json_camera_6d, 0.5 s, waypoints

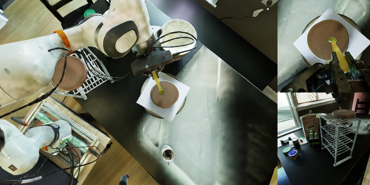R 75 -76 607, 33 52 79, -93 31 19, 20. Camera 968, -4 -11 -99
{"arm": {"position": [0.075, -0.076, 0.607], "rotation": [0.149, 0.796, -0.587, -0.931, 0.313, 0.188], "gripper": 0.020}}

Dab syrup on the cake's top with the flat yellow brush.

{"arm": {"position": [0.088, -0.079, 0.632], "rotation": [0.126, 0.787, -0.604, -0.927, 0.310, 0.210], "gripper": 0.000}}
